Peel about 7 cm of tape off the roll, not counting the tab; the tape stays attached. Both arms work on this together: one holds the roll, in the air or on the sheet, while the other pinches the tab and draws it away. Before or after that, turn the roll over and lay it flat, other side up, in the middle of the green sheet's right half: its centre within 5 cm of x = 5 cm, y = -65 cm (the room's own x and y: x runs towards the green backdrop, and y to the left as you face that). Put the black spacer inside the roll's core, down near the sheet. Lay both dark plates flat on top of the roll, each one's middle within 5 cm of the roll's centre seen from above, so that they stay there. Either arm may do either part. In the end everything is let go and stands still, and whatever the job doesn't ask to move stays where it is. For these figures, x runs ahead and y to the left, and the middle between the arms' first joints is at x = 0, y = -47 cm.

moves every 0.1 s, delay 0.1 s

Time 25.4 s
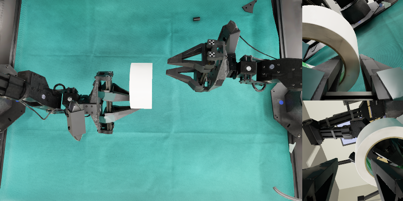C579 R511646297400502507500597476040 L498664280600502497496556417017

R501503480502494499500
R501501488501496500500
R500501495
R501501497
hold
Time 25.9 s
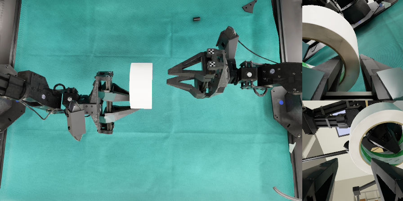C579 R512647292400502501502598478040 L498664280600502497496556417017

hold
hold
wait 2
R493500501
R485501502
R477500502
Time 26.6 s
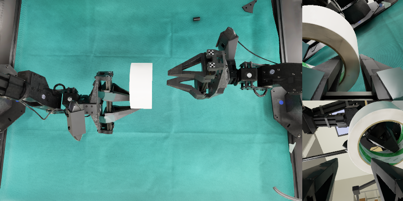C579 R511647292400503501502598478040 L498664280600502497496556417017

R474498502
R478497501
R481497501
R483497501
R484496501
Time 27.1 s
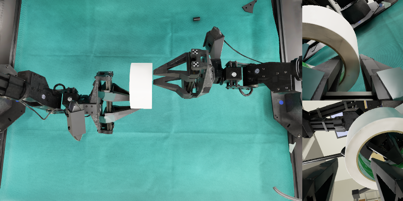C579 R503648292400503501503597478040 L498664280600502497496556417017

R486497499
R489496500
R489496500
R489495501
R488496500
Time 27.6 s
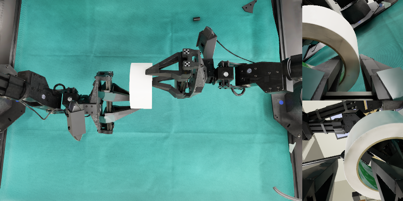C579 R499648292400503501503597477040 L498664280600502497496556417017

R491496500
R494497500
R496496500
R496496501
R496495501
R496495500
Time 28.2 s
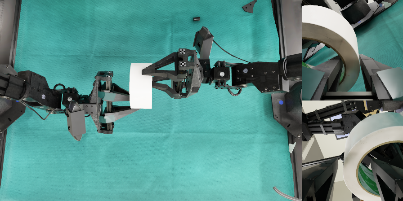C579 R497648292400503501503597477040 L498664280600502497496556417017

R497498500501500500460
R499498500500500500460
R499500500500501500473
R500499500500501500480
R500499501500500500480
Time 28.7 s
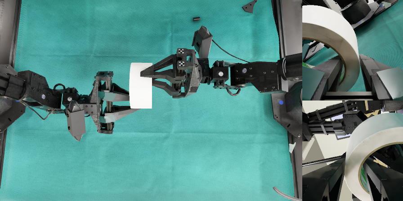C579 R497647292400503501502598478020 L498664280600501497497556417017

R500498500500500501480
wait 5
L500501500500500500523
L501501500500500500523
L500501500500500500519
L500502501
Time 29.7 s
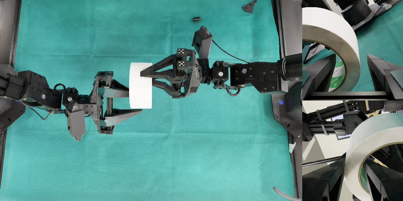C579 R496647292400502501502598478020 L498664280600501497497556417037

L500502501
L499503501
L499503500
R503500499 L489503500
R505501500500500499490 L480503501
R510503501500500496490 L468497500
R515506502500501493490 L461493500501499500500
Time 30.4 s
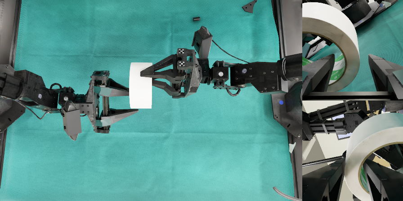C579 R497647292400503501502598478020 L494664281600501497497556417039

R514504502500501494490 L470493499
R515508504500502491490 L472488498
R516512505501502487490 L470483500501500501500
R516512506501503487490 L472483500
R516514507501503485490 L474480499
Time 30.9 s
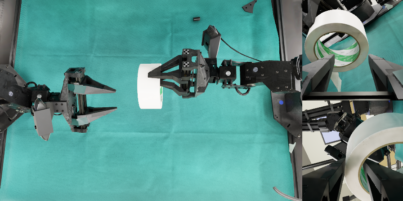C579 R502650293401515503514597479020 L481657281600499498499557418039

R518516507500503483490 L475476499
R516515506500503485490 L480480499
R518516506500503483490 L483484499498501502500
R520518507500503480490 L485487499498501503500
R522520508499503477490 L490493499499501502500
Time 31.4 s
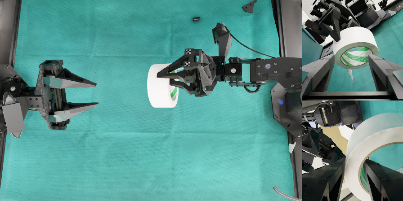C579 R508657294408538506536591479020 L472645281600499498499556417039

R520518509499503478490 L495501498
R520517510499504478490 L499507499
R520516510499504478490 L500507499
R521516511499504477490 L500507498
R521516510498504478490 L501507499
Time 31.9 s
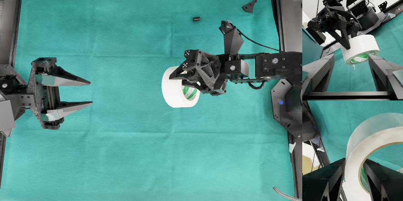C579 R517666296426567508564573476020 L470643281600499498499555417039

R521516510497504478490 L501506498
R521518510497504477490 L501505499
R521520509497504476490 L500503500
R522520509497504476490
R522520509496503476490
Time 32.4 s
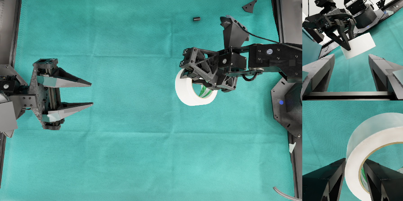C579 R526673299452588508583548472020 L470644281600500497498556417039

R523520509496504476490
R524520510495504476490
R524520509495504476490
R522520509495504478490
R521520507495504480490
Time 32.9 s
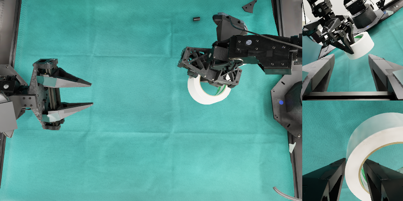C579 R534681302484599503593516467020 L470644281600500497497556417039

R517521506496504484490
R514521504497504488490
R510521503499503493490
R507519502499502496490
R508516502499502496490
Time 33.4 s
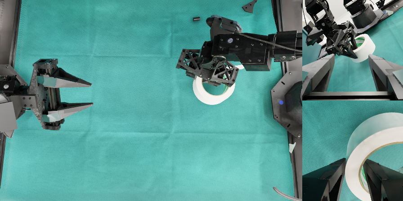C579 R538688303499600500594501465020 L470644281600501497497556417039

R510516502499502496490
R511515501499502496490
R511515501499502496490
R511514501499502496490
R512510501500502496490
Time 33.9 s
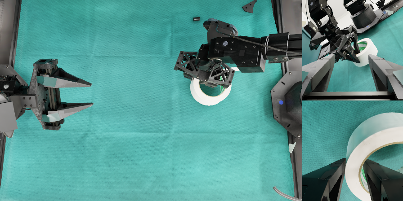C579 R537693303498600499594501465020 L470644281600501497497556417039

R511510501500502496490
R510511501500502496490
R511511501499502496490
R512509501499502496490
R512506501499502496490
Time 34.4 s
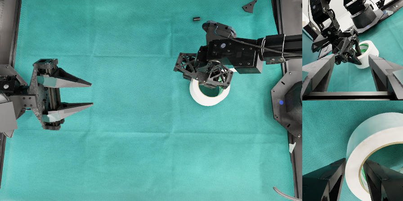C579 R537696303498600500594501465020 L470644281600501497497556417039

R511505500499502496490
R512505501499502496490
R512505500499502496530
R509503501500502496530
R505501501500501498524
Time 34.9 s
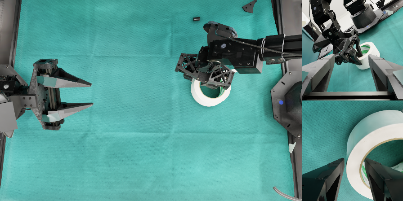C579 R539697303500600499593500464034 L470644281600501497497556417039

R503501500500501499506
R502501500
hold
hold
hold
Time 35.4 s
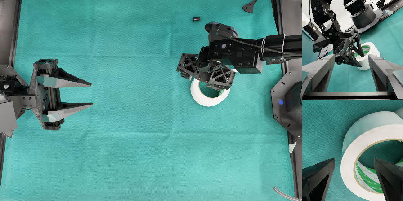C579 R540697303502600499593498463049 L470644281600501497497556417039

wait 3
R499495500
R498489500
R498481500
R494472501
R492469506501498502500
R492469510502498503500
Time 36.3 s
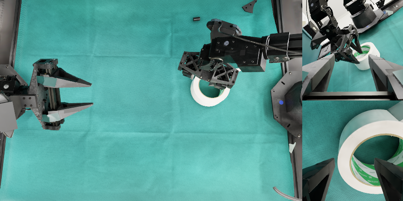C579 R541692303504600498593496463049 L470644281600501497497556417039

R493476522503494503500
R494482533505491504500
R495489541506489504496
R496494544507488504500
R495496541506489504500
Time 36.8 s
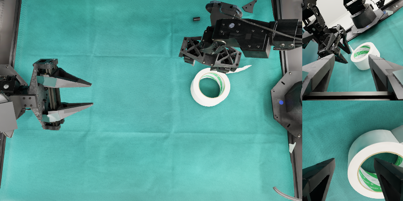C579 R541687314502600503596499473047 L470644281600501497497556417039

R495498541507488503500
R496501542507488502500
R496500541507488502500
R496500542507488501494
R496500543507487500494
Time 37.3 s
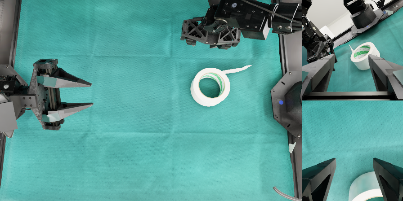C579 R542688331499599511599502490044 L470644281600501497497556417039

R496500542507487500500
R496499538507488500500
R495498534506489500500
R494498529506490500500
R494497526505492500500
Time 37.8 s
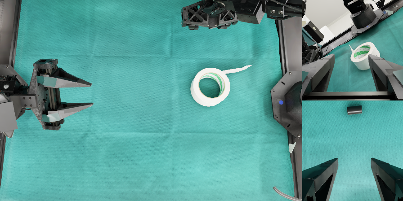C579 R542690346499598518600500507040 L470644281600501497497556417039

R494496520504494501500
R495496517503495501500
R494495515504495501500
R494496514503495501500
R494496514503495501500
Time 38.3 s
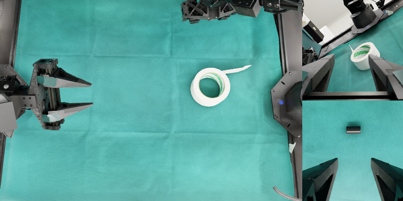C579 R543691352499598521599498515040 L470644281600501497497556417039

R495495514503496501500
R494495514503496501500
R494494511503496501500
R494494508503497501500
R494494505502498502500
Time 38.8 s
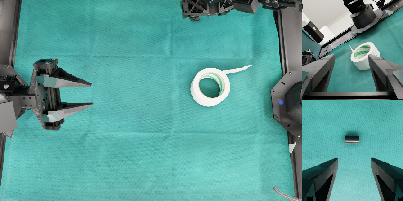C579 R543691355499598522598497519040 L470644281600501497497556417039

R494494505502498502500
R493494505502499502500
R494495504
R495495503
R497497502
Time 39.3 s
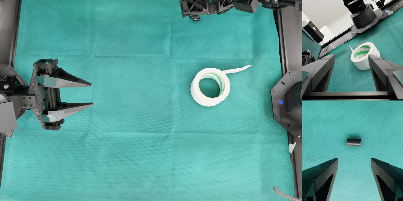C579 R542691356498597523598497519040 L470644281600501497497556417039

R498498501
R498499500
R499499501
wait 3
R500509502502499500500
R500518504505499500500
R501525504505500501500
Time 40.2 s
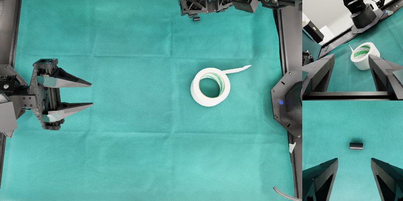C579 R541691358496596526598498520040 L470644281600501497497556417039

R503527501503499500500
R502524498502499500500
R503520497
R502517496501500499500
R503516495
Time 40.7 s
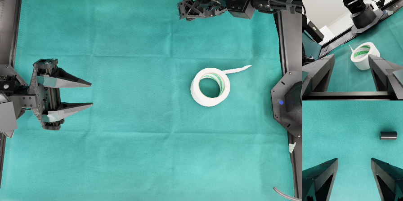C579 R540698361494595532598499520040 L470644281600501497497556417039

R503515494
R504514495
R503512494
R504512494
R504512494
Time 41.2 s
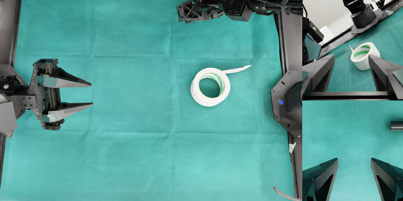C579 R540702361494594533598499521040 L470644281600501497497556417039

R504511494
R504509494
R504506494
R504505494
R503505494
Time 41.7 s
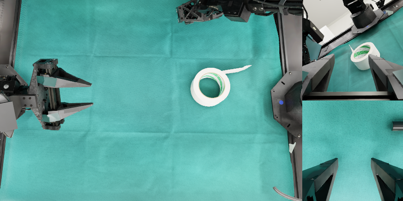C579 R540703361494594533598499521040 L470644281600501497497556417039

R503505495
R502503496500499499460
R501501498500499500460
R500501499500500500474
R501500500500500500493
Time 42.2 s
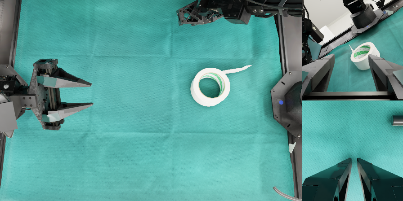C579 R541705360495595532598498521003 L470644281600501497497556417039

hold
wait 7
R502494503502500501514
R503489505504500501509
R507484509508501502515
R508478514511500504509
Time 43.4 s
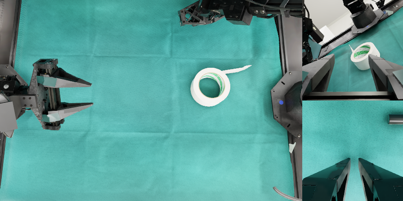C579 R543704360496594534598497522010 L470644281600501497497556417039

R510477519515499505517
R512480521516499505512
R510485518512499503506
R507488515510499503508
R507491514510499503508
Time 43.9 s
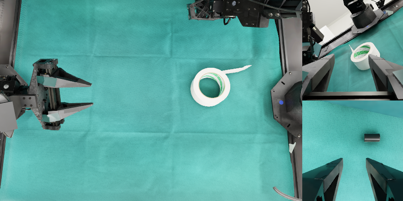C579 R547698366491586551598498521029 L470644281600501497497556417039

R507491514509499503505
R506492512508499502500
R504493509506500501500
R503493509506500501500
R504493509506500502500
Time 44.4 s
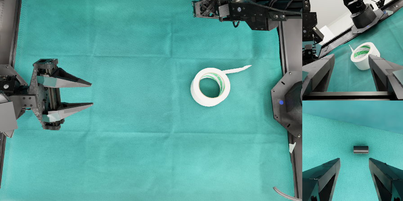C579 R550697370489580559598498521035 L470644281600501497497556417039

R505494510506500502500
R504494509505500501500
R503494507504500501500
R501495505
R501495504
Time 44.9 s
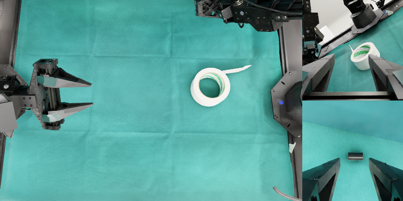C579 R552696372487576564598498522035 L470644281600501497497556417039

R500495504
R499495503
R500495503
R500496503
R500497502
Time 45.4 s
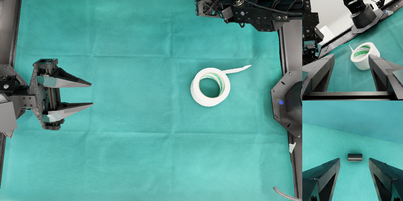C579 R552695372487575564598498522035 L470644281600501497497556417039

R499498502
hold
hold
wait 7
R500508502
R499514504
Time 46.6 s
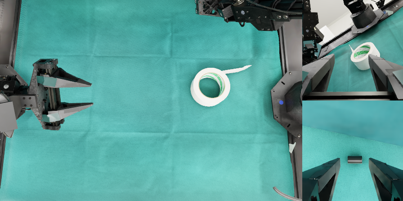C579 R552695373487575565598499521035 L470644281600501497497556417039

R500514503
R500514503
R500515502
R500515502
R500513501
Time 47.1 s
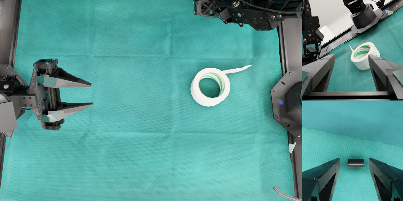C579 R551699375487574565598499521035 L470644281600501497497556417039

R500512501
R501512500
R501512500
R502511500
R501508499
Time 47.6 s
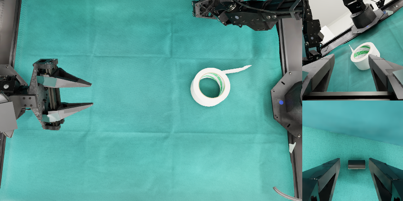C579 R551703375486574565598499521035 L470644281600501497497556417039

R502506499
R502505499
R502505499
R502504499499500499464
R502503499499500499464
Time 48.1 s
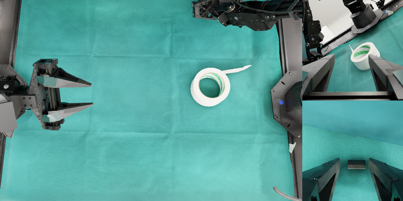C579 R551704375487575565598499521028 L470644281600501497497556417039

R502503500499500499478
R501502499499499499480
R501502499500499499480
R501502499500500499480
R501502499
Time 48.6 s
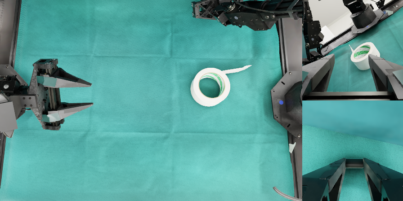C579 R551704376487575565598499522020 L470644281600501497497556417039

R501501499
hold
hold
R500502499
R501502499
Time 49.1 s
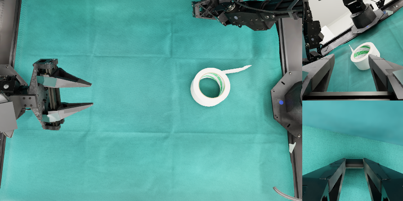C579 R551704376487575565598498521020 L470644281600501497497556417039

R500491494
R499482488
R499467479499500501490
R496453471
R494456465497499502490
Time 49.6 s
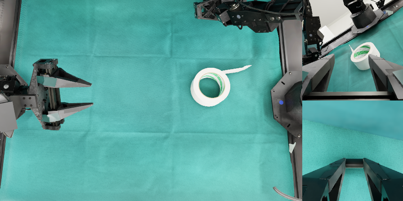C579 R552698372489576564598496521020 L470644281600501497497556417039

R495466461494498500490
R497475464493499500490
R497483461491499500490
R497489458489498499490
R496492455488497498490
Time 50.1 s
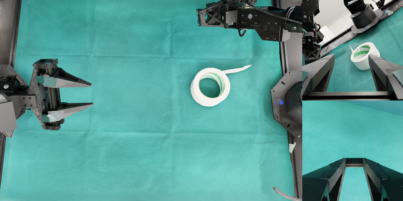C579 R552688356490583555597495524020 L470644281600501497497556417039

R496493470492498500490
R496494469492497500490
R497495464491497499490
R496494456489496498490
R496495468492497499490
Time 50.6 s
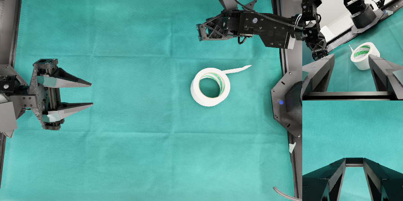C579 R551686341492591542596495528020 L470644281600501497497556417039

R496495468492497499490
R496495465490497498490
R495494457488496498490
R493493470492497500490
R493492470492497500490
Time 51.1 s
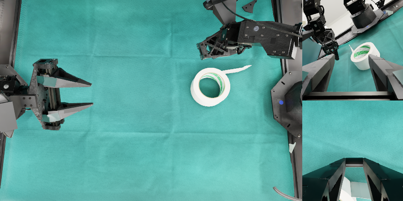C579 R552687325498597526594494533020 L470644281600501497497556417039

R492491466491497500490
R492491459489496499490
R492492470492496500490
R492493470492497500490
R492494466490497500490
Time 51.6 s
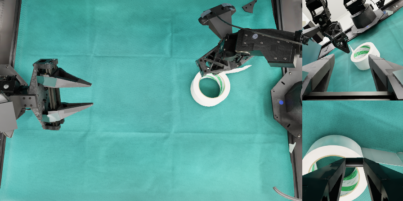C579 R552686311501599511593495537020 L470644281600501497497556417039

R493496468491497500490
R493501473493497500490
R493507478495497500490
R494513486497498500490
R495517493
